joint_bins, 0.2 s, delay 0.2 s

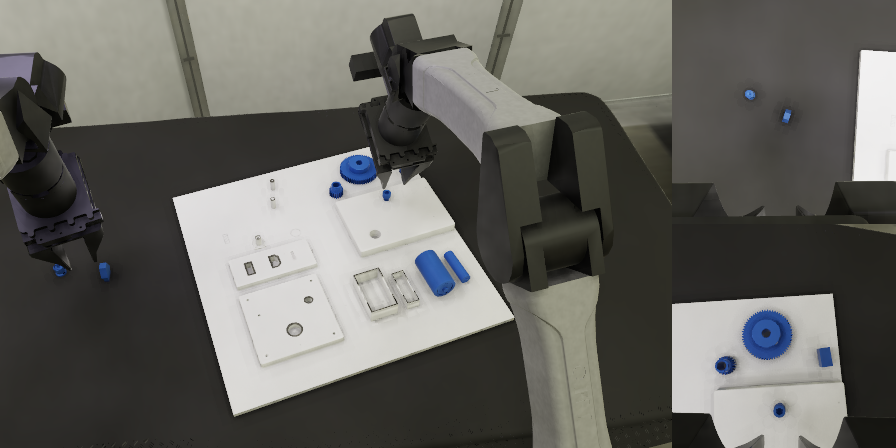R joints 7 130 116 -50 0 0, 505 -189 76, 44 5 -90, 11 -99 0, 29. L joints -5 104 95 -61 -7 -20, 376 220 142, 34 9 -94, 26 -96 0, 26. Camera -121 -5 711, 66 -10 -75, -16 -99 -1

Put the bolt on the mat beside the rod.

128 128 128 129 128 128 100 128 128 128 128 128 128 90
